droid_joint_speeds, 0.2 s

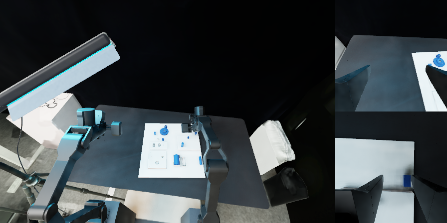R joints 3 122 97 -39 -2 -4, 512 -214 63, 44 6 -90, 13 -99 0, 43. L joints 1 70 75 -45 0 0, 352 253 287, 78 1 -63, 2 -100 0, 86. Camera -44 -67 861, 66 4 -75, 7 -100 1

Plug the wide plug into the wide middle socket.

[-0.03, -0.01, -0.01, 0.00, 0.02, 0.04, 0.50, 0.00, 0.00, 0.00, 0.00, 0.00, 0.00, 0.00]
